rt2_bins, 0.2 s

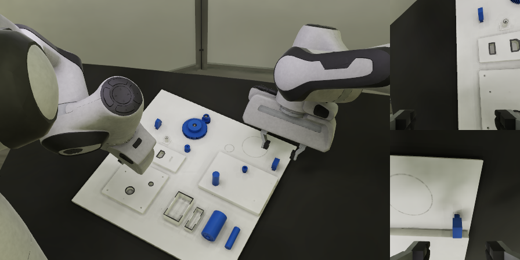R 524 -71 65, -47 18 -86, -36 -93 0, 53. L 465 309 111, 28 28 -92, -39 -84 -38, 78. Camera -125 64 955, 61 5 -79, 9 -100 0

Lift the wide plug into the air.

0 128 128 128 128 128 128 74 130 110 121 104 118 116 0
